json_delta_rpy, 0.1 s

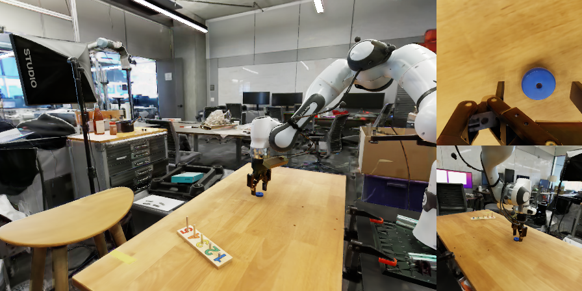R 595 -131 17, 0 -1 -100, 32 95 -1, 71. Camera 251 809 441, 50 -84 -20, -86 -51 -1

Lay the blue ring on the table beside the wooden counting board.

{"arm": {"position": {"x": -0.1, "y": -0.1, "z": 23.9}, "rotation": {"roll": 0.0, "pitch": -0.3, "yaw": -0.2}, "grip": 1.00}}
